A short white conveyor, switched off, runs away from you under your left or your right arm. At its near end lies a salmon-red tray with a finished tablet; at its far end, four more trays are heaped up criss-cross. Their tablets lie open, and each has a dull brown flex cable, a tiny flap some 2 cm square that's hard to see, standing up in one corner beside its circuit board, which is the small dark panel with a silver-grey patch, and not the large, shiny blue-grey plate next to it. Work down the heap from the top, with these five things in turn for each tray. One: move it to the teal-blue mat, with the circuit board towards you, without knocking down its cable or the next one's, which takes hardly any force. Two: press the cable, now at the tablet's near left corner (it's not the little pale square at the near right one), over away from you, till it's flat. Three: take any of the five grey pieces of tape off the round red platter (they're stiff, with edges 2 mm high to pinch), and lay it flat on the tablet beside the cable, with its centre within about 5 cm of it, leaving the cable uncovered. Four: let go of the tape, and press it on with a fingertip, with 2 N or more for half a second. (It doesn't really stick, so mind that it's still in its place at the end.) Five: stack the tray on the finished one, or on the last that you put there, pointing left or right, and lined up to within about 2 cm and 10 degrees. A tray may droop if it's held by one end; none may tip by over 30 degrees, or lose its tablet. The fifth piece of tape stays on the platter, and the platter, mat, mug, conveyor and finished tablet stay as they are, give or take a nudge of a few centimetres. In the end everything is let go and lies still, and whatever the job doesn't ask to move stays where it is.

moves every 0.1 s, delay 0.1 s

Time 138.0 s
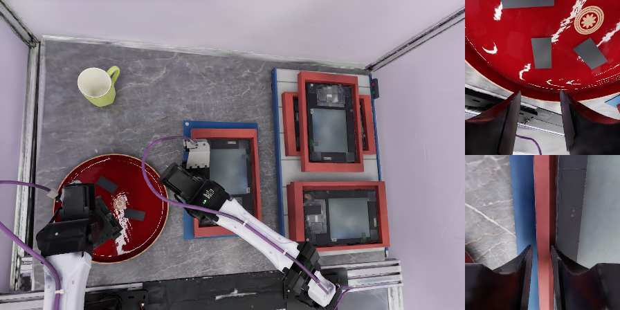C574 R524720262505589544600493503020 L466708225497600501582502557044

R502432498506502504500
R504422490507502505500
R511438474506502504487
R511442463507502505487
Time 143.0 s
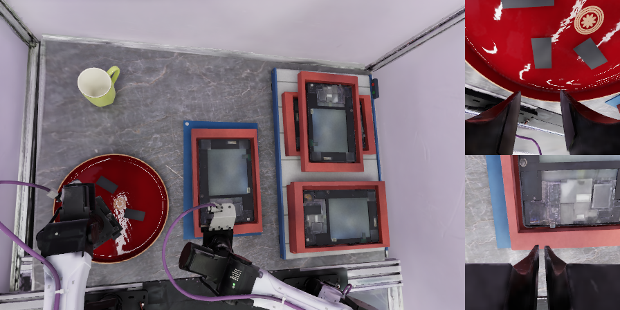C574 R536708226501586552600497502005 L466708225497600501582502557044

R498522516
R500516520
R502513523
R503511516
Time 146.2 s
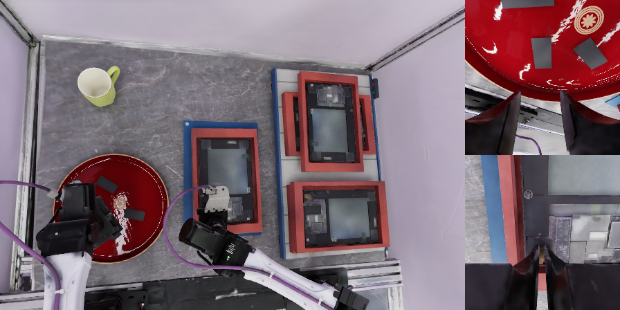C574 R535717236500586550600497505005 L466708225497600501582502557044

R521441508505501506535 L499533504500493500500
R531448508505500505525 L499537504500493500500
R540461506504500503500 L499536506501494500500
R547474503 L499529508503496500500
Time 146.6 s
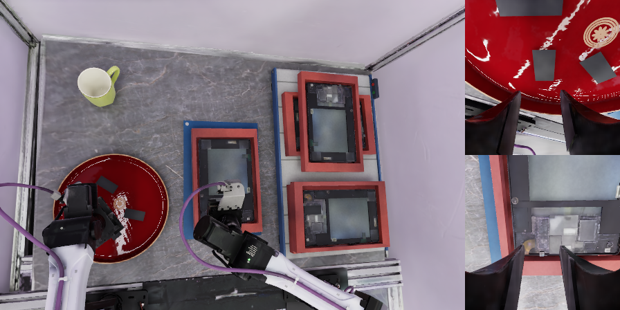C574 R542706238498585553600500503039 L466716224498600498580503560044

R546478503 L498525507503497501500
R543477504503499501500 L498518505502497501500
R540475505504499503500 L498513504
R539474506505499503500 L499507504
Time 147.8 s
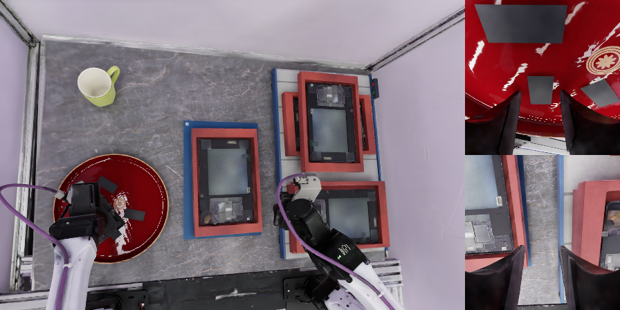C574 R585696243502585553600498499039 L466724226498600500578502562041

R521486503503497502500 L498503499500499501481
R516485504504498502500 L497503497499500502494
R510484503505498502500 L497503497499500502494
R508486502504497502500 L497503497499500502494
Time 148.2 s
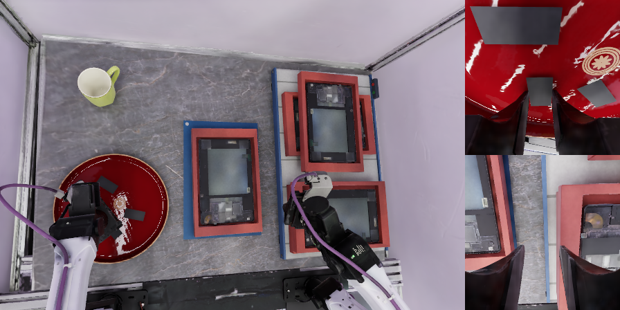C574 R592695243502585552600498500039 L467724227499600501578500563024

R510487502504498502500 L497503497499500502504
R510487502504499502500 L497503497
R508487502504499502500 L497503497
R505488501504498502500 L497503497
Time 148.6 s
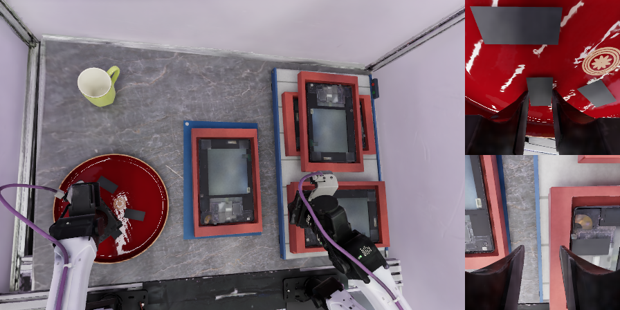C574 R595694244501585553600498501039 L467724227499600501578500563024

R506488501504499502500 L497503497
R506488501504499502500 L497503497
R505488501504499502500 L497503497
R502488501504499502500 L497503497
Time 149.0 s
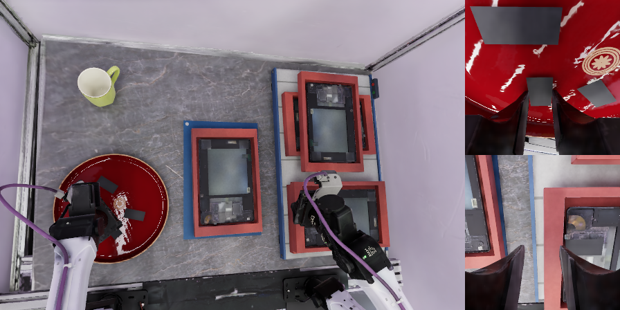C574 R598693244501585553600498501039 L467724227499600501578500563024

R500489500503499502500 L497503497
R499489500503499502500 L497503497
R499490500503499501500 L497503497
R499489501504500501500 L497503497
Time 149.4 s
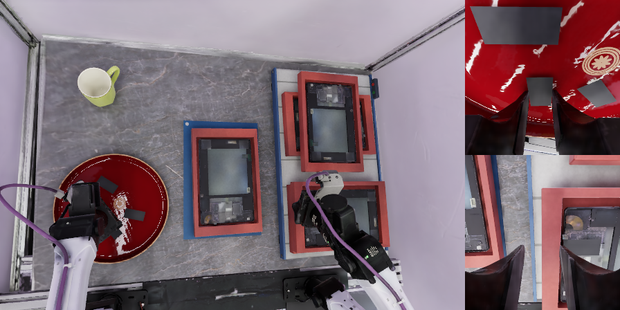C574 R598693244500585553600499502039 L467724227499600501578500563024

R499490501504500501500 L497503497
R499491501503500501500 L497503497
R499494502 L497503497
R499497502 L497503497
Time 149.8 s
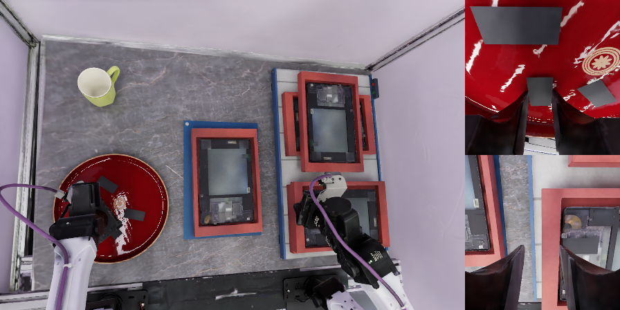C574 R598691244499584555600500502039 L467724227499600501578500563024

R499498502 L497503497
R500498503 L497503497
R500498503 L497503497
R499498503 L497503497
R499498503 L497503497
R500499502 L497503497
L497503497
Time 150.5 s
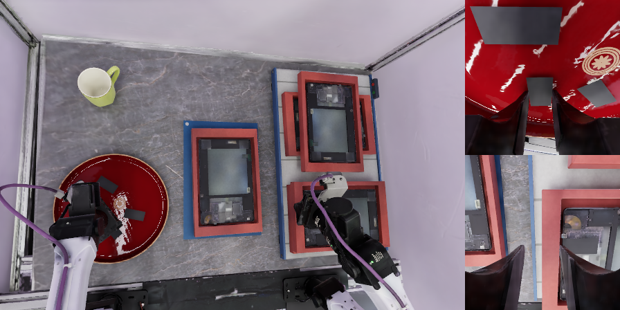C574 R598690244499583555600500502039 L467724227499600501578500563024

L497503497
L497503497
L498501497499500501500
L499500498
L501490499500500500500
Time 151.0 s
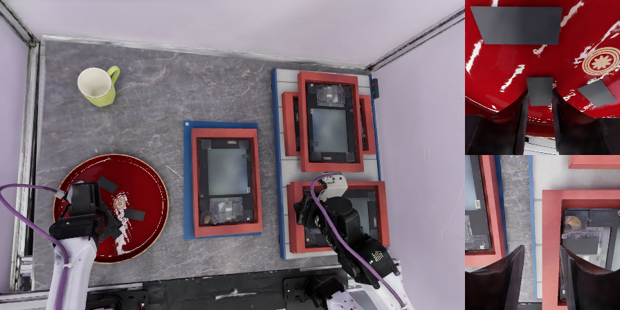C574 R598690244499583555600500502039 L467724227499600501578500563024

L502481500500500499500
L503464500
L504448502502501498500
L511442506504502498500
L519445503503504498500
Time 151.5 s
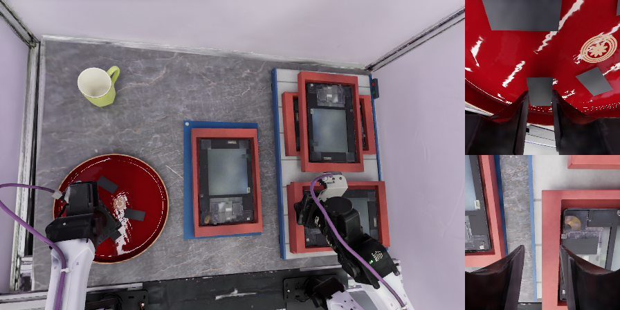C574 R598691244499583555600500502039 L467717227499600501578500563024

L532462498499507499500
L541475496498510499500
L546484498498511499500
L547488501499510499500
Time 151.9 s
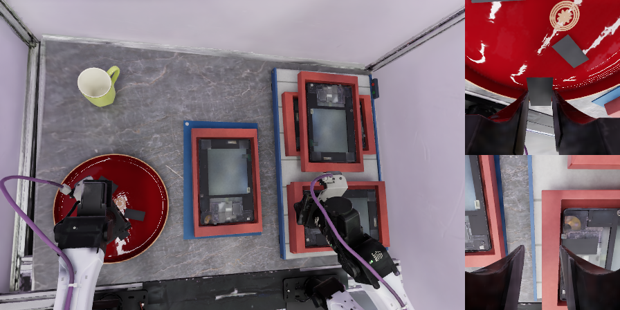C574 R598691244499583555600500502039 L475708228499600502582500557024

L547489506500509499500
L548490507501509499500
L547490508501509499500
L548490508501509500500
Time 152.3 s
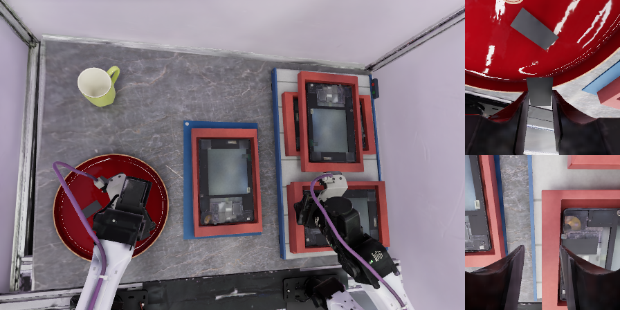C574 R598690244499583555600500502039 L489708228499600501589500546024

L548490509502509500500
L548490508502510500500
L547490507502510500500
L547490508502510500500
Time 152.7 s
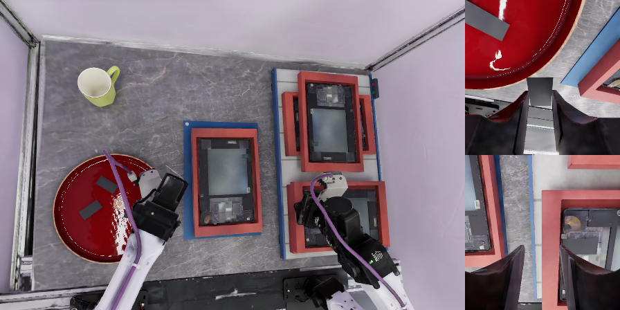C574 R598691244499583555600500502039 L504708230499600501593500536024

L547491507501510500500
L547491506501510500500
L547491505501511501500
L547490504501511501500
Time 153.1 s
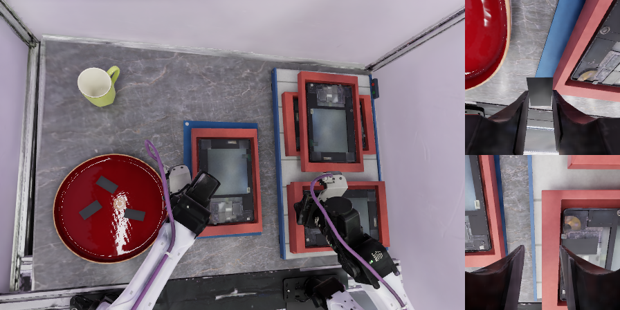C574 R598690244499583555600500502039 L518709233500600501597500526024

L532490502501508501500
L528491501501507501500
L524490500500507501500
L528490503501507501500
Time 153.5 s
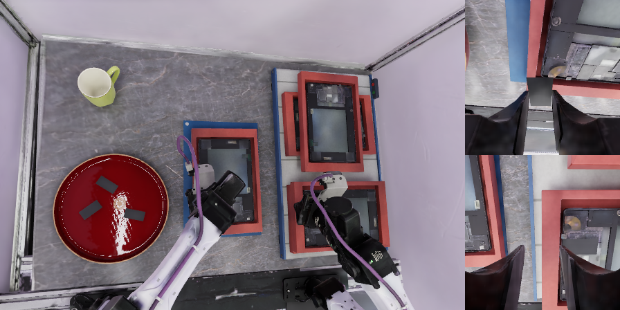C574 R598690244499583555600500502039 L530709235499600502599501517024

L522491501501506500500
L518491498500506501500
L514490498500505501500
L516489500501505500500
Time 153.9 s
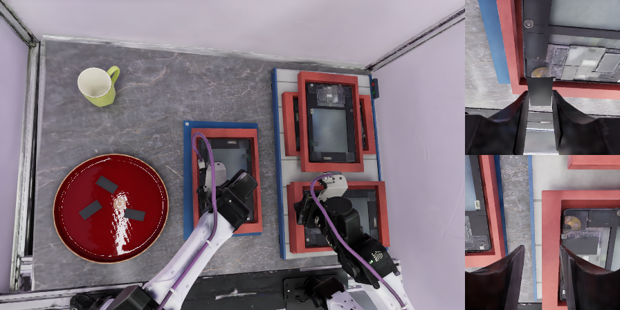C574 R598690244499583555600500502039 L535709236499600502599501513024

L516491498501506500500
L514491497501506500500
L512490498501505500500
L511490499501505500500
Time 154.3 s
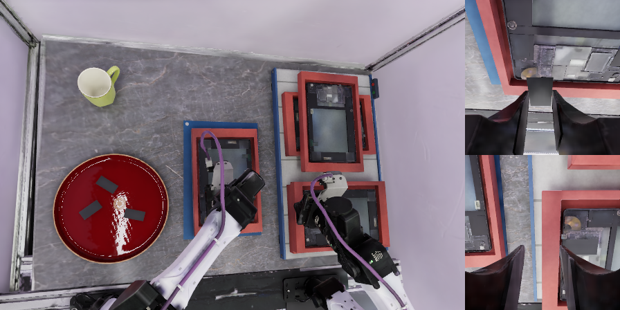C574 R598690245499583555600500502039 L539709236499600502599501510024

L511490499501505500500
L511490499501505500500
L508491498500504501500
L506491497500504501500
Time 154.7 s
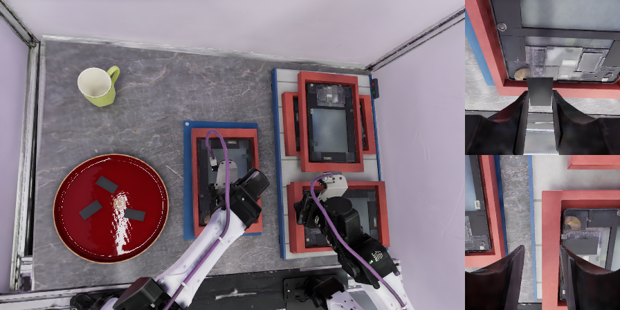C574 R598690245499583555600500502039 L541709237499600502600501509024

L504490497500504501500
L503490497501504500500
L503490497501503500500
L504490497501504500500
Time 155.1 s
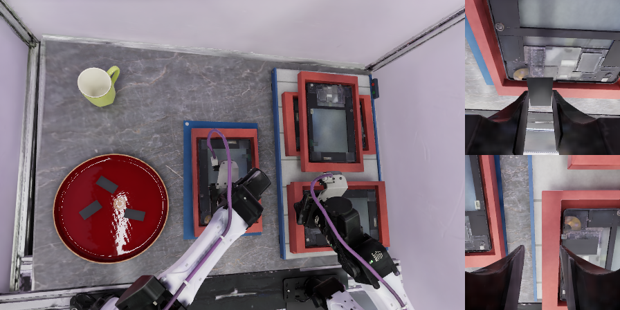C574 R598690245499583555600500502039 L541709237498600502600501509024

L503491498501503500500
L502493499
L499497499
L498499500
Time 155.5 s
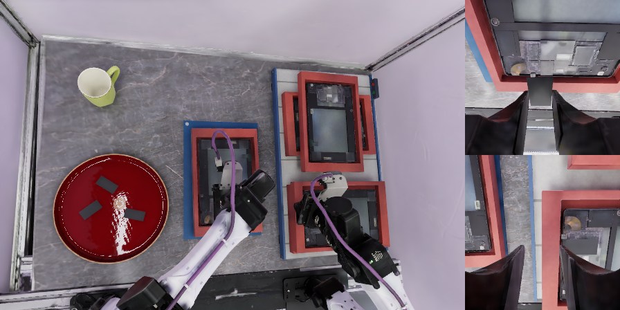C574 R598690245499583555600500502039 L543707236499600502600501506025

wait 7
L501503501
L501506501
L502515501501501499500
L501524501
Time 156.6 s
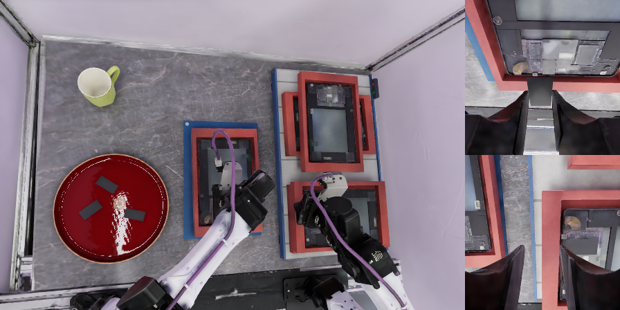C574 R598690245499583555600500502039 L542707236498600502600502506025

L500531500
L499532500
L500529501
L500529500
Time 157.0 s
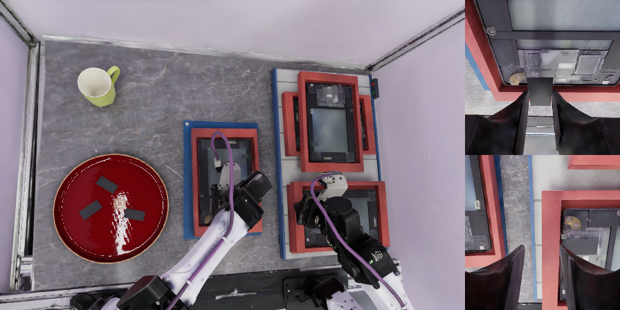C574 R598690245499583555600500502039 L543712236499600503600501505025

L499526499
L498522498
L497517498
L496514497
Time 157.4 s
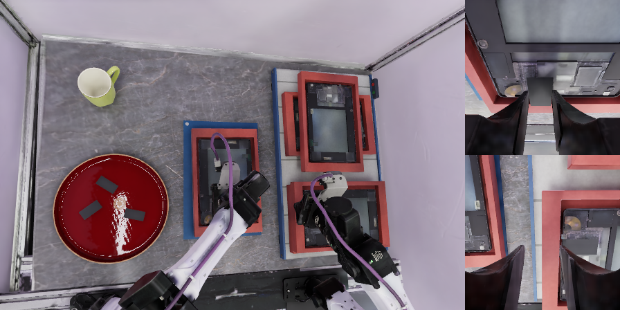C574 R598690245499583555600500502039 L544716237500600504600500505025

L496513496
L495513496
L495513496498500502514
L495511496498500502511
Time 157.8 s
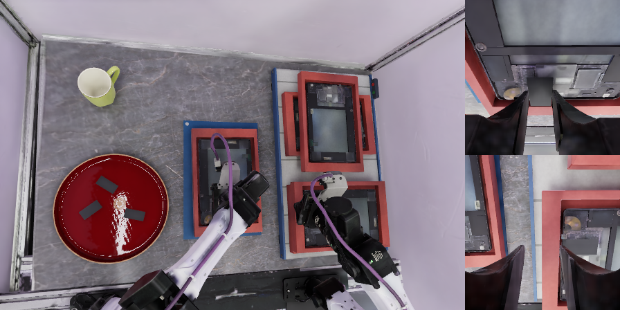C574 R598690245499583555600500502039 L543717237500600504600500505025

L498507497499500501509
L500503499
L500502500
L500502500
L500498500
L500494499
L500485500
L500475500
L507471503501500498500
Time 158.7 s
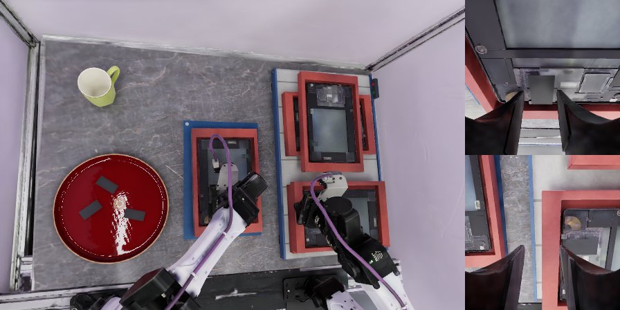C574 R598690245499583555600500502039 L543719236499600503600501505036

L514468505502500496500
L521477507503500494500
L523487507503500494500
L518493503501500495500
